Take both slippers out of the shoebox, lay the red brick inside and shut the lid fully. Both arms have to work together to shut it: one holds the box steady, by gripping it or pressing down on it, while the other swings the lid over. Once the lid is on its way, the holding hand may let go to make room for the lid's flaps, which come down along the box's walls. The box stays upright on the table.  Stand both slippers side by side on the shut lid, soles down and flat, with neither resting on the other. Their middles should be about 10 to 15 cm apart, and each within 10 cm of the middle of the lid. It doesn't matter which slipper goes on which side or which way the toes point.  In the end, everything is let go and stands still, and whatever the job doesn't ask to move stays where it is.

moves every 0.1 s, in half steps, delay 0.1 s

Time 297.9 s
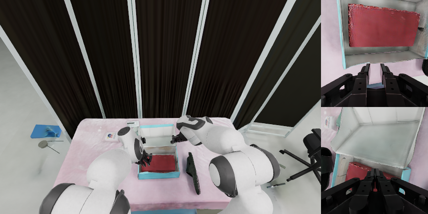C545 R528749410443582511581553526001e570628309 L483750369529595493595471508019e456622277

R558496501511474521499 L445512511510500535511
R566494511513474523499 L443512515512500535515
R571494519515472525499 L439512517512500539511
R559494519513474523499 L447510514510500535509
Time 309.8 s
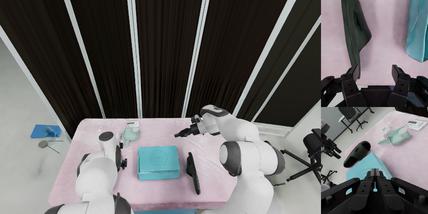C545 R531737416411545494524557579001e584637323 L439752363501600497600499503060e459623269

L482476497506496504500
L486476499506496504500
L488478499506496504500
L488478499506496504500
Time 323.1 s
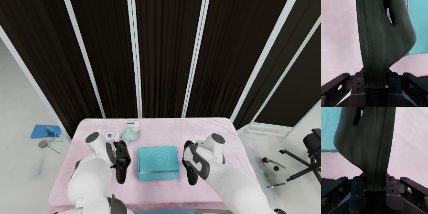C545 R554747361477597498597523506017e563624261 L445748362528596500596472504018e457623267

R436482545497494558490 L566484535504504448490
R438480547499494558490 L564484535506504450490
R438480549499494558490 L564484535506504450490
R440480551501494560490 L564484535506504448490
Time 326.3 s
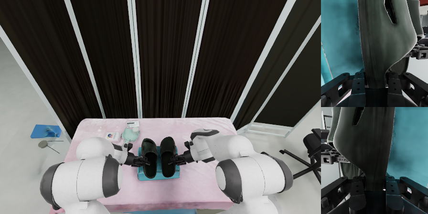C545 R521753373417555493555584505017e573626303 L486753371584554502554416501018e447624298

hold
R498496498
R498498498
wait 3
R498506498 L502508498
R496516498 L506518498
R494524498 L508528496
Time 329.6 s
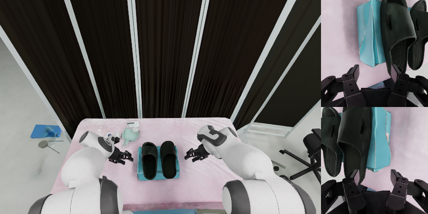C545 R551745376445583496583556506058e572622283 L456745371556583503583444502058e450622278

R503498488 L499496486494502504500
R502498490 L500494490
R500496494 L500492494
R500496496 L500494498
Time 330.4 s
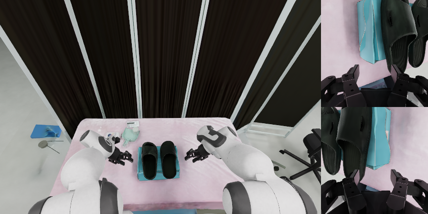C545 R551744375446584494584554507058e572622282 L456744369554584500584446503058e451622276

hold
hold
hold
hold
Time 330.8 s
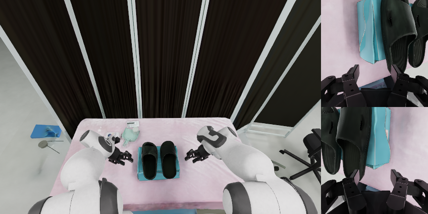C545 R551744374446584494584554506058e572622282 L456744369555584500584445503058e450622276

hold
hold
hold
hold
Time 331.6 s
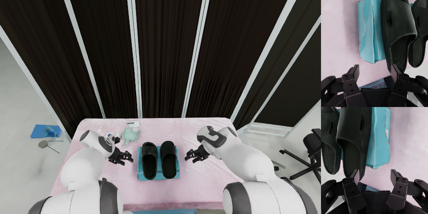C545 R551744374446584494584554506058e572622282 L456744369555584500584445503058e450622276

hold
hold
hold
hold
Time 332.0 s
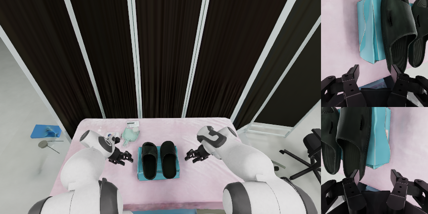C545 R551744374446584494584554506058e572622282 L456744369555584500584445503058e450622276

done
